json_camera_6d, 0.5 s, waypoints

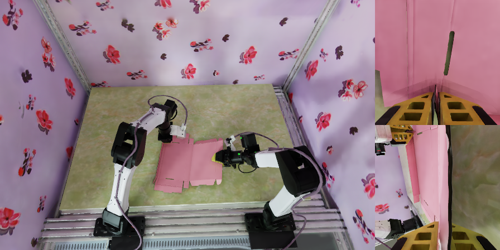R 123 160 1009, -88 16 44, 45 53 71, 2. L -100 75 1112, 6 55 84, -2 84 -55, 5. Camera 986, 1 -55 -84
{"right": {"position": [0.123, 0.160, 1.009], "rotation": [0.118, -0.830, 0.546, 0.455, 0.534, 0.713], "gripper": 0.002}, "left": {"position": [-0.100, 0.075, 1.112], "rotation": [0.998, -0.018, -0.059, -0.017, 0.837, -0.546], "gripper": 0.005}}

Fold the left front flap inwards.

{"right": {"position": [0.123, 0.160, 1.008], "rotation": [0.113, -0.828, 0.550, 0.451, 0.536, 0.713], "gripper": 0.000}, "left": {"position": [-0.102, 0.076, 1.104], "rotation": [0.938, 0.256, -0.232, -0.342, 0.788, -0.512], "gripper": 0.004}}
